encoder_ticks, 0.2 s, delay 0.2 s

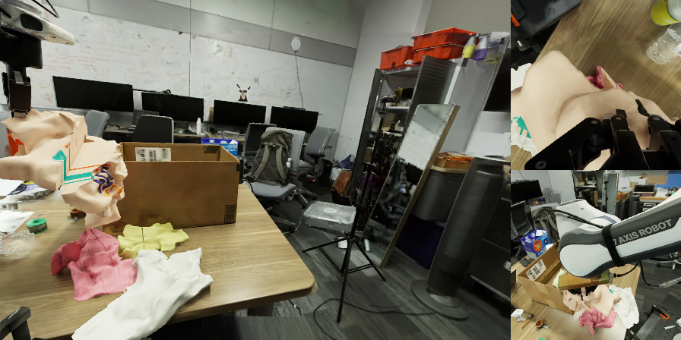R joints -8 -20 39 -134 18 116 52, 367 276 382, -6 7 -100, 52 85 3, 10. Camera 3 -260 450, 96 12 -27, 15 -99 9
1962,1826,2496,529,2256,3365,2640,10

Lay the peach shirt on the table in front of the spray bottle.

1963,1810,2501,520,2275,3374,2633,0
